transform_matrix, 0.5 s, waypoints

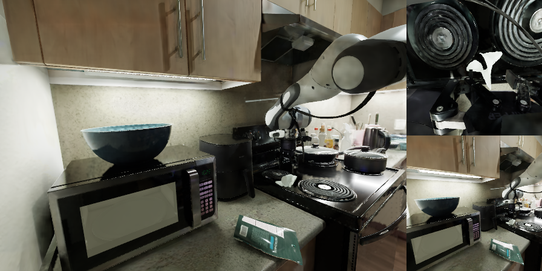R 597 -351 133, -1 1 -100, -99 14 1, 69. Camera 176 458 446, 81 -57 -14, -58 -82 -4
matrix: -0.141 -0.990 -0.007 0.597 -0.990 0.140 0.012 -0.351 -0.011 0.008 -1.000 0.133; gripper: 0.069

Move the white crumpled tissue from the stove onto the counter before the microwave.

matrix: -0.120 -0.993 -0.003 0.591 -0.993 0.120 0.004 -0.350 -0.003 0.004 -1.000 0.075
